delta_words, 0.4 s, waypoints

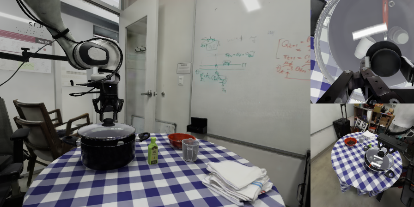R -207 146 669, -2 100 0, 85 2 53, 46. Camera 338, 0 10 99, 100 -3 0

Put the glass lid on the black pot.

R right 1 up 5 away 14 cw 2 tipright 1 close 41
